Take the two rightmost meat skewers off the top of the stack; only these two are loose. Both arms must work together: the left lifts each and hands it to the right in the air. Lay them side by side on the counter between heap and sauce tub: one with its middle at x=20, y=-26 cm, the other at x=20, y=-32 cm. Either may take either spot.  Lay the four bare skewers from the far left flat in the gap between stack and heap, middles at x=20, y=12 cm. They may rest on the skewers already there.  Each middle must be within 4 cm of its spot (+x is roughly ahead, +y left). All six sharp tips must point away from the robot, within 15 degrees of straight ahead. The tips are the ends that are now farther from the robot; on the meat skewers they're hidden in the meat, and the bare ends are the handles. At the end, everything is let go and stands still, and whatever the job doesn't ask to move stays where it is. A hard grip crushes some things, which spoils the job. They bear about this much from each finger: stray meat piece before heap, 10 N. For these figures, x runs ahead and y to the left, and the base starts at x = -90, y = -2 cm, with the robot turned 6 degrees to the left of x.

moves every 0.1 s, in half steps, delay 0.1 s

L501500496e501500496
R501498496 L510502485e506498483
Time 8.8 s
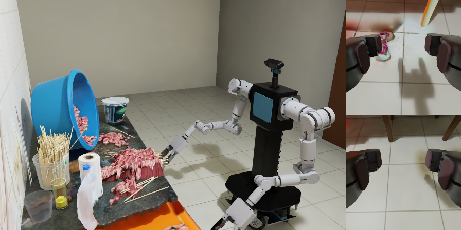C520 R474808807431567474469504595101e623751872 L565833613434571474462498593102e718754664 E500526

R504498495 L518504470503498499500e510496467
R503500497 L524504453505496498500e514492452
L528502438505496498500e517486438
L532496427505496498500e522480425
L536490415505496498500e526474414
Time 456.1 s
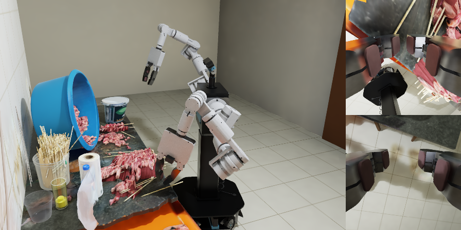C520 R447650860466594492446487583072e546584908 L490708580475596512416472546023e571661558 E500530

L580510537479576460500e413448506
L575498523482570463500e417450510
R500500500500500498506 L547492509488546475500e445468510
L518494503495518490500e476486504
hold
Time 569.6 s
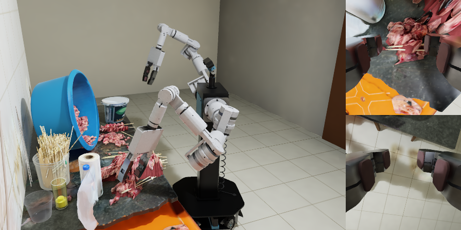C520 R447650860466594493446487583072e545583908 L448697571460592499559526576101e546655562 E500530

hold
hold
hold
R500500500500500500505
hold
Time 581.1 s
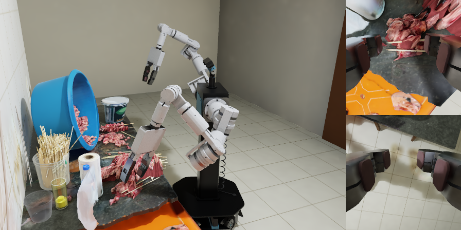C520 R447650860466594493446487583071e545583908 L451696569460592500559526576101e547655561 E500530

hold
hold
hold
R500500500500500500506
hold
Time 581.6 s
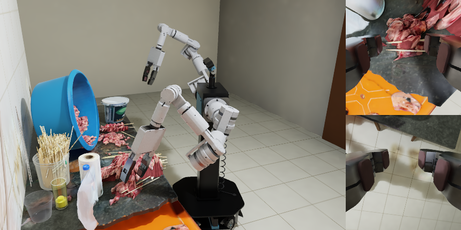C520 R447650860466594493446487583073e545583908 L451696569460592500559526576101e547655561 E500530

hold
hold
hold
hold
hold
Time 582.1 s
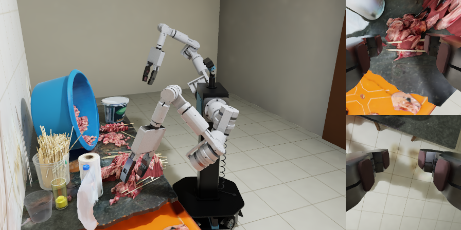C520 R447650860466594493446487583068e545583908 L451696569460592500559526576101e547655561 E500530

hold
hold
hold
hold
R500500500500500500505
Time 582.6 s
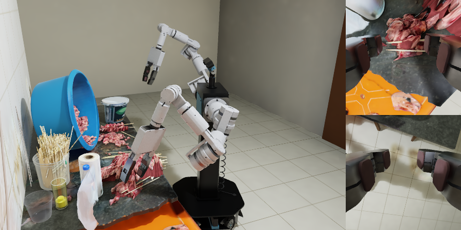C520 R447650860466594493446487583072e545583908 L451696569460592500559526576101e547655561 E500530

hold
hold
hold
R500500500500500500506
hold
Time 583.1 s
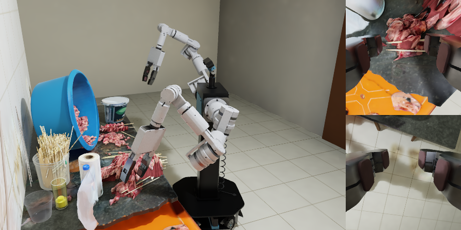C520 R447650860466594493446487583072e545583908 L451696569460592500559526576101e547655561 E500530

hold
hold
hold
hold
hold
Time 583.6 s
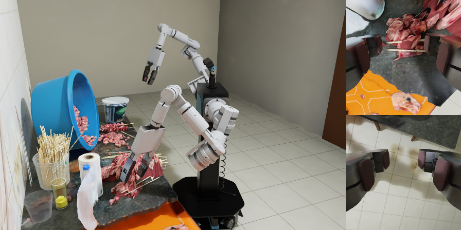C520 R447650860466594493446487583067e545583908 L451696569460592500559526576101e547655561 E500530

R500500500500500500505
hold
hold
hold
R500500500500500500505
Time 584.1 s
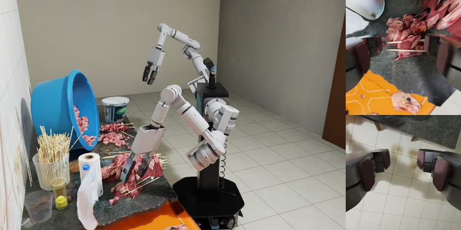C520 R447650860466594493446487583072e545583908 L451696569460592500559526576101e547655561 E500530

hold
hold
hold
hold
hold
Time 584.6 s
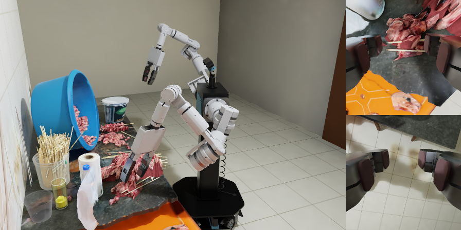C520 R447650860466594493446487583070e545583908 L451696569460592500559526576101e547655561 E500530

hold
R498500500500500500506
hold
hold
hold
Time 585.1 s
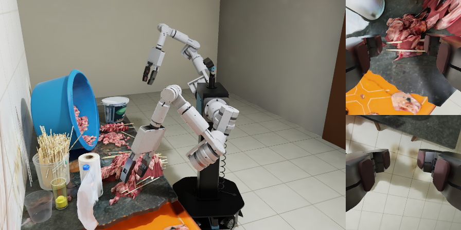C520 R447650860466594493446487583069e545583908 L451696569460592500559526576101e547655561 E500530

R500500500500500500505
hold
hold
hold
hold
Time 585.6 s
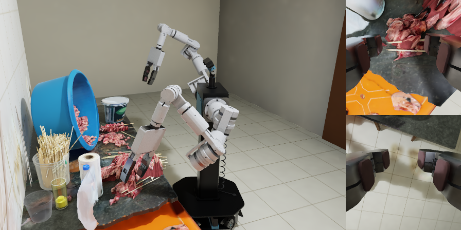C520 R447650860466594493446487583073e545583908 L451696569460592500559526576101e547655561 E500530

hold
hold
hold
hold
hold
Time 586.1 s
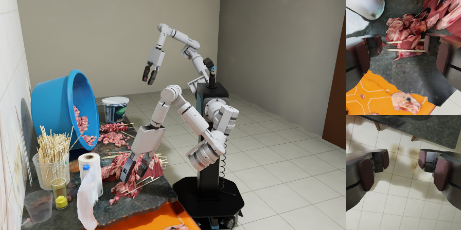C520 R447650860466594493446487583070e545583908 L451696569460592500559526576101e547655561 E500530

L502502502500502500460
R500500500500500500505 L504504502500502500460
L504504500500500500468
L502504502500500500465
L502502502
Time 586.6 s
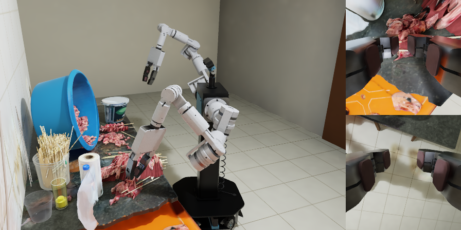C520 R447650860466594493446487583070e545583908 L451696570460592500560526575018e548655561 E500530

L502502502500500500505
L502504502
L504504502
R500500500500498500506 L504504502
L502504502
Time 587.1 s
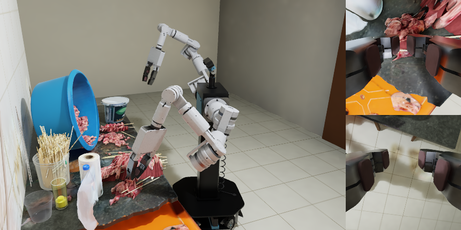C520 R447650860466594493446487583072e545583908 L452696570460592500560526575024e548655561 E500530

hold
hold
R500500500500500500505
hold
hold
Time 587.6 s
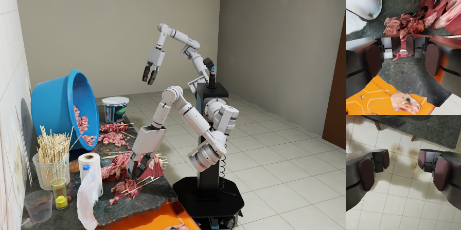C520 R447650860466594493446487583068e545583908 L452697570460592500560526575024e549656561 E500530

hold
hold
hold
hold
R500500500500500500505
